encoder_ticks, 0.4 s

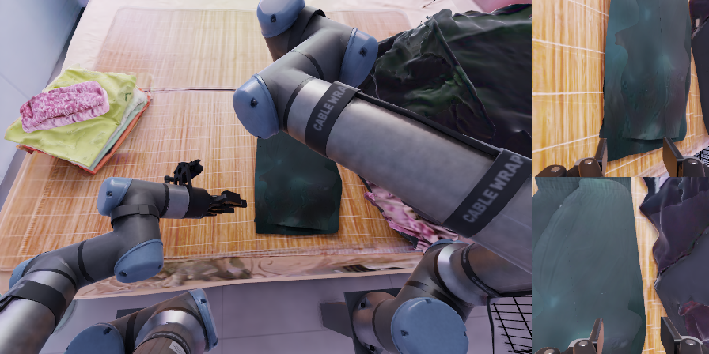R joints -49 -95 -98 -84 70 41, 517 -149 245, 14 -33 -93, 1 -94 34, 52. L joints -74 -72 -152 -51 45 15, 313 58 107, 14 -70 -70, 1 -70 71, 52. Camera 77 7 754, 45 -5 -89, -7 -100 2
1495,962,936,1093,2847,2511,52,1209,1226,313,1471,2555,2216,52

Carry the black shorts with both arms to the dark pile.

1458,1008,934,1096,2880,2471,52,1249,1289,335,1348,2561,2271,53
